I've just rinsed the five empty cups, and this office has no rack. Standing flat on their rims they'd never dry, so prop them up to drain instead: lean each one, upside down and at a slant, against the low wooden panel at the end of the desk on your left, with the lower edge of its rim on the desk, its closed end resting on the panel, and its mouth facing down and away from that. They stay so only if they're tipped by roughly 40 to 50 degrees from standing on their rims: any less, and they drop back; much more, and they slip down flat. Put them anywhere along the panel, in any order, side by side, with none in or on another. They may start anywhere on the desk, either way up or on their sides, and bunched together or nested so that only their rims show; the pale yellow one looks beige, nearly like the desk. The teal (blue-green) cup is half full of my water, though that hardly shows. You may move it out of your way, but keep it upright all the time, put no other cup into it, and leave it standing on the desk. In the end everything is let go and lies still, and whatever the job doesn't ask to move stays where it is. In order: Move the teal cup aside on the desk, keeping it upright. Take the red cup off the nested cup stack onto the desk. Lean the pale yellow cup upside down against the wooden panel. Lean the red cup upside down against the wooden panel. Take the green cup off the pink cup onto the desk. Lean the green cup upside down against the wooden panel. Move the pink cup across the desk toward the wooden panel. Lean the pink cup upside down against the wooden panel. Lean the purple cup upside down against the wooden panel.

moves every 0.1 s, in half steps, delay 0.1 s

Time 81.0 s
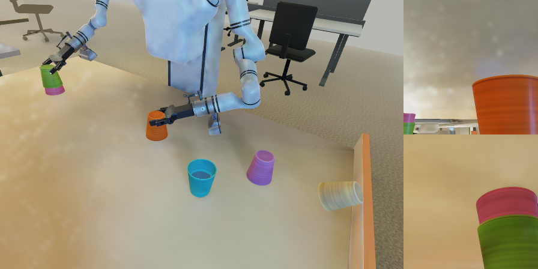C536 R343602491456547423586500450059e387523587 L468609420405532501499500400059e546564468

R504402518 L564430498e557476517
R513408532e523402526 L552420501
R507450526e519440516 L528450499
R501490513 L512488500
hold
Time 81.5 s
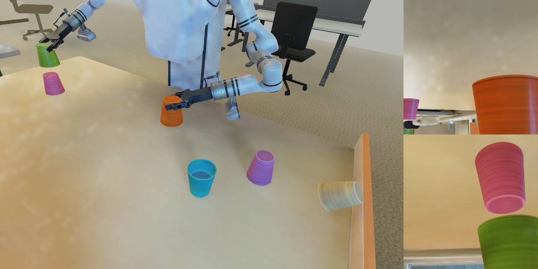C536 R344583495455547423586499449059e390505592 L480594419405532501499500400059e557560471

hold
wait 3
R513500490500494500490 L524482493503494498490
R524502481500490500490 L546466484506488494490
R528504476501490502490 L556462480507488493490
R531502474500490500490 L554462481507490493490
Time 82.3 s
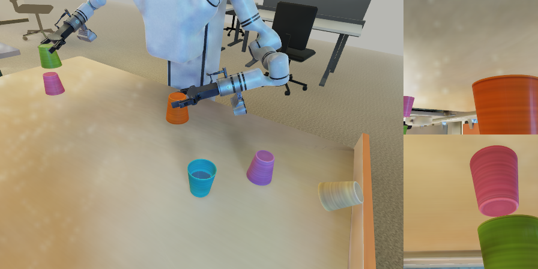C536 R348583493459547422589501454059e389505592 L487589417407535496506505400059e561557472

R533502473498490497490 L556460480506488491490
R529502475499488498490 L554462481506488491490
R535504469500486500490 L552468482507488493490
R540504466500484500490 L551472483506488494490
R545504463497486499490 L547476485506488494490
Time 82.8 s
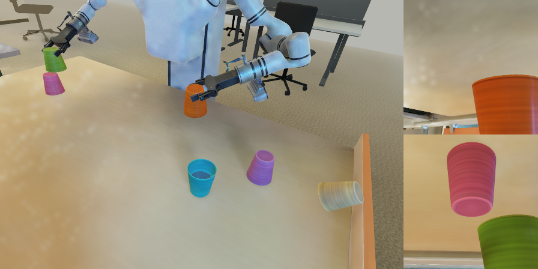C536 R356585486468548418593500464059e388508591 L501580412410542489517511402059e569551473

R544504464498484501490e499528498 L544480485507488493490
R545504463498486497490 L544484485509486495490
R543502462498484501490 L544488485509484495490e510490505
R545502463499486498490 L546492484509482495490e508492509
R545502463499484498490 L546498484507482493490
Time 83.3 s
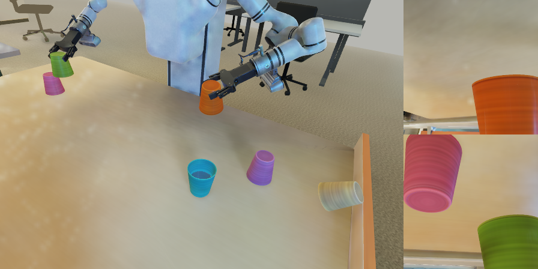C536 R366586479478547415597501476059e387513589 L511576409413547481529517406059e573546475

R545502463498486497490 L548504483510480494490
R544502464498484501490 L548508483510478494490
R546502465498488497490 L548512483512476493490
R546502465499486498490 L548514483512476493490
R545502463498488497490 L547514481510476494490
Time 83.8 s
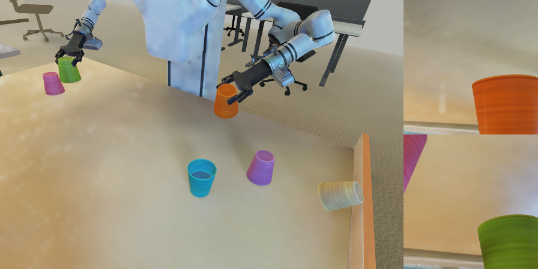C536 R379588470491548413600500490059e383519585 L524578404422554470550525417059e576543479

R543498462497486499490 L546514484510476494490
R544498464499486498490 L546512484510476494490
R542500465500486500490 L548512483510476494490
R542500465497486499490 L548514483510478494490
R544498464497486499490 L548514483510478494490
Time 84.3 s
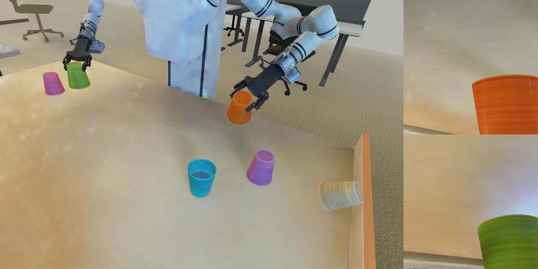C536 R389589461502547412600500502059e375520576 L536581400432562460567530432059e577541482

R547502466499486498490 L548512483511476495490
R546500465497486499490 L548512483511474495490
R545500466498486501490 L548514483510474494490e499500503
R546500467499486498490 L548514483510476494490e500502500
R546498467499486498490 L546514484510476497490
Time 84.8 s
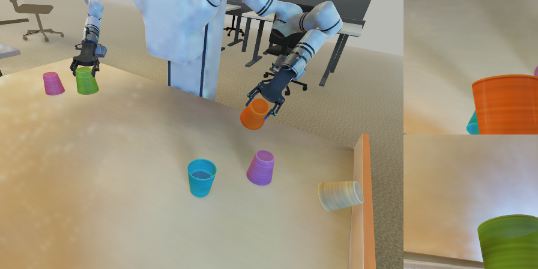C536 R401590454513547413599499515059e369523565 L548585396445569453582533453059e578539483

R550502470500484500490 L545512482509476495490
R550502470497484499490 L548512483509474495490
R547500469497486499490 L546512484509474495490
R554504474500486500490e488508446 L546514484508474498490
R553500472500486500490 L546512484507476496490
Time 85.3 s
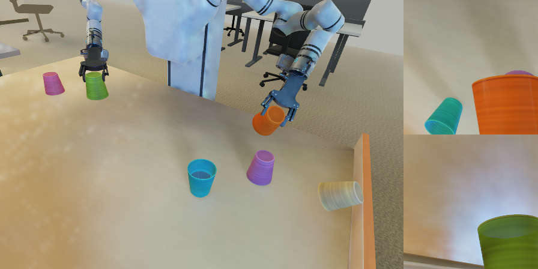C536 R413592447524547415596500527059e366525553 L559588392459575448591534477059e579538483

R552500473499486498490 L547514485510474497490
R549500473497484499490 L547514485510474497490
R553502475499484498490 L546514484507474496490
R555504476499484498490 L545512482507476496490
R556502477500484500490 L545512482507476496490
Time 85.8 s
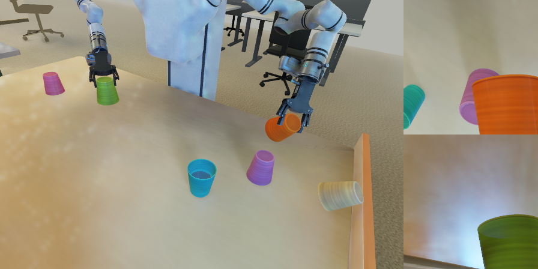C536 R425593441535547419592499539059e365527541 L572592388474580446594533502059e580536482

R555502478500484500490 L547512481507474496490
R553500475497486499490 L545512482507474496490
R553504475499486498490 L545512482507474496490
R556504477501484497490 L545512482506474494490
R555502476500484500490 L545510482506474494490
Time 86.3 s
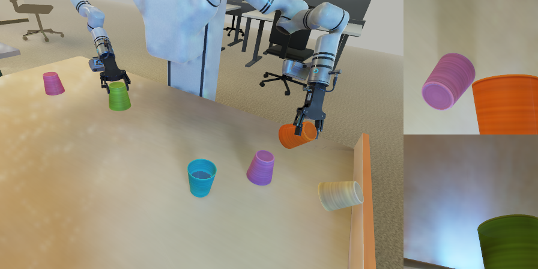C536 R437594435545546424586499551059e366530529 L584595384490584447591529529059e580535478

R555502476500484500490 L545510482503472493490
R554502474499484498490e516512457 L545510482501472495490e492510479
R553502475499484498490 L543512483503472493490
R555502476499484498490 L541514482503470493490
R554500474500484500490 L541514482501472495490
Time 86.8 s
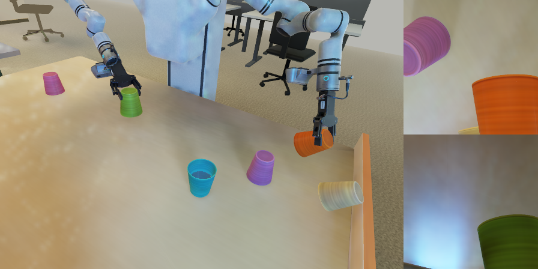C536 R449596429555546430579500562059e370532517 L596599381509586450581523554059e579536472

R554502474500484500490 L544512480501474495490
R554502474499484498490 L542512481503474493490
R554502474499484498490 L540510478501474495490
R551510476499484498490 L535518474500482496490
R549518480500486500490 L530524472501490497490
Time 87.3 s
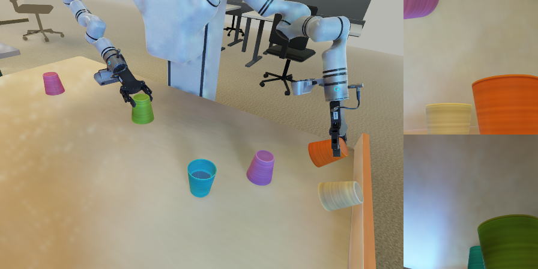C536 R461597421563546438570500571059e377536508 L607603376524586456567519572059e577537464

R544528485502486499490 L524528471501494497490
R543528486499486498490 L523524469499496498490
R528520492501494497490 L511514479
R518524503 L507510481
R508526502 L507514481
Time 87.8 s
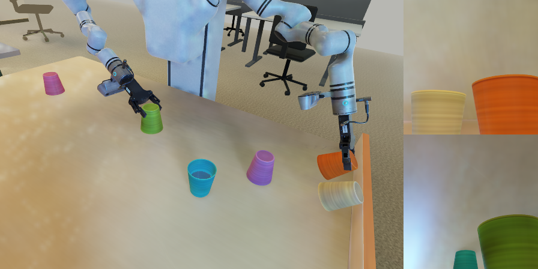C536 R467603418568546443565500576059e384543505 L612608372526586457564518574059e574537457

R507528503 L508514483
R508518502 L504510484
R505514501 L503508486
R505514501 L502506487
R504514502 L503506489
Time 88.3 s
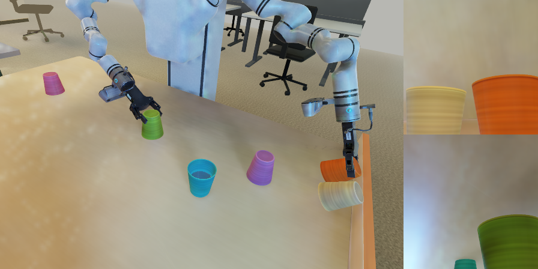C536 R467609418568546443565499576059e388548507 L615611369526586457564518574059e572536452

R505510501 L501506490
R505510501 L501506490
R505510501 L501506490
R505506501 L499504491
R505502501 L499500494
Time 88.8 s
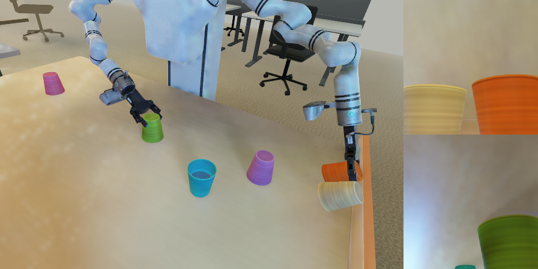C536 R467612418568546443565499576059e390551508 L616613367526586457564518574059e571536449

R505498501
hold
hold
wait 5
R500500500500500500514 L500500500500500500514
R500500500500500500506 L500500500500500500506
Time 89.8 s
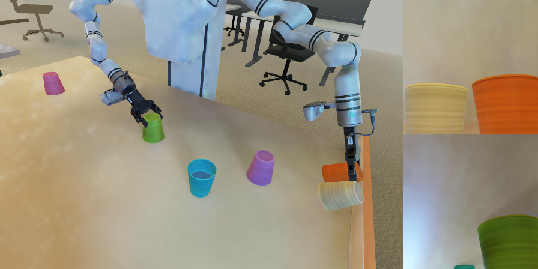C536 R468612418568546443565499576060e391551508 L615613367526586457565518574059e571535449

hold
hold
hold
hold
R485490514 L503490501
R469480526 L504482500
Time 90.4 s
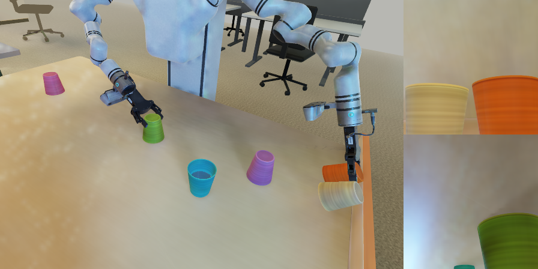C536 R468611420569545443564499577063e388550510 L615612366526586457565518574063e572535450

R441468538497506502500 L506458506
R425458546496512500500 L504442514
R421452551494516501500 L482432525497506499500
R420450549492520502500 L454430533496514500500
R424448551493520500500 L436436541494520501500
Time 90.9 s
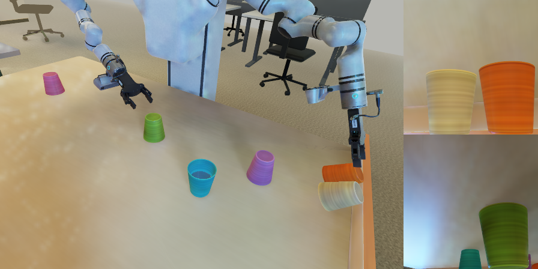C536 R456600430564542436570501572063e376544523 L612599368524585453568520571063e576533456

R424448551493520500500 L428442546493520500500
R429456545493518500500 L444464539494516501500
R438464540493518500500e498490597 L466482528497512502500
R449472536496516500500 L476488519498508501500
R451474539495514499500 L468482517496510500500
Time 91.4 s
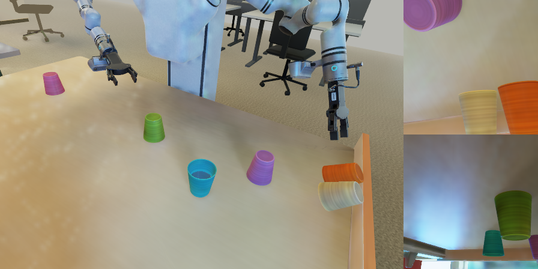C536 R440586442554536424581505559063e371539548 L596587376515582445578524557063e580534471

R444472539495516499500e535504603 L462480518494512501500
R465488531499512498500 L479490515498506501500
R473496526498508501500 L477494516498508501500
R467492527496510498500 L462488518494516501500
R465492531497514495500 L455490523492520502500
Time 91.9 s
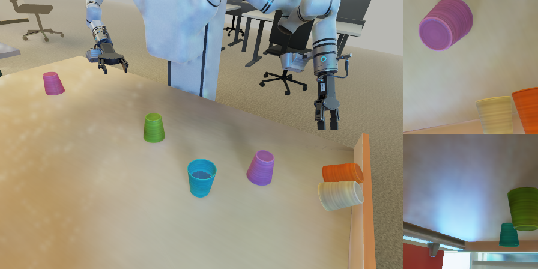C536 R429581449545532417586508550063e379540567 L587582379508580440584527546063e580535478

R468490531497514495500 L458494523491518501500
R466494532497514495500 L457500522489520502500
R464502534496514493500 L455506523490524503500
R464504534496516493500 L455510523489522505500
R463502532498516492500 L454510521489522505500
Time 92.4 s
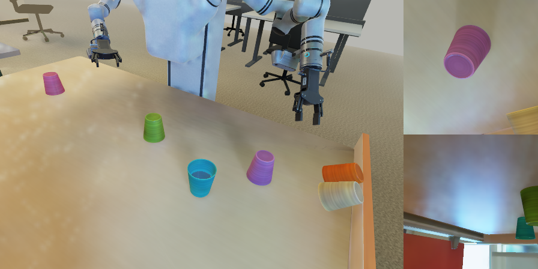C536 R421580457537527411591507540063e393542580 L576582383494574434592530526063e578538487

R465504531498516492500 L455512523489524505500
R463506532496516493500 L455510523489524505500
R465508531496516493500 L455510523490522503500
R463508532496516493500 L456510520490522503500
R463508532497514495500 L454512521489524505500
